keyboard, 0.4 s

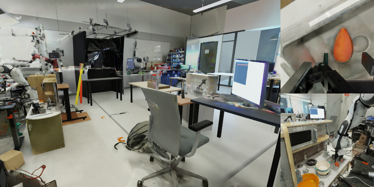R -1420 706 1847, 1 100 -1, -8 1 100, 59. Camera 691, 0 22 98, 100 0 0

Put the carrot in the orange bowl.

> a13 f14 s5 k1 j1
